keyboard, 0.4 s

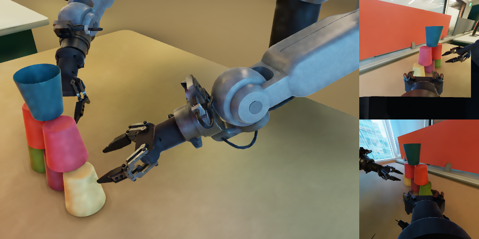R -275 424 586, -1 47 -88, -100 1 2, 80. L -144 421 452, -88 48 -5, -6 -1 100, 82. Camera 496, 0 58 82, 100 0 0

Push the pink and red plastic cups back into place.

R> d27 r15 s22 q4 x1 L> a24 r15 w31 e4
